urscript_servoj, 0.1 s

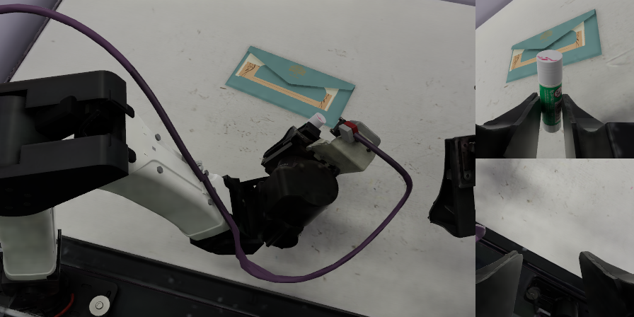R joints 24 53 62 -65 -8 1, 179 -201 200, 46 35 -82, 46 -88 -12, 56. L joints -67 106 44 42 -60 13, 294 -1 101, 98 -10 -15, -17 -85 -50, 19. Camera -120 -10 702, 50 13 -86, 26 -97 0
servoj([0.4189, 0.9330, 1.0769, -1.1339, -0.1409, 0.0111]) # right
rq_move(97) # right
servoj([-1.1730, 1.8484, 0.7730, 0.7364, -1.0497, 0.2351]) # left
rq_move(202) # left

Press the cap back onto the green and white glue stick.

servoj([0.4177, 0.9453, 1.0557, -1.0799, -0.0344, -0.0307]) # right
rq_move(96) # right
servoj([-1.0667, 1.8882, 0.9244, 0.4117, -0.8534, 0.0682]) # left
rq_move(255) # left
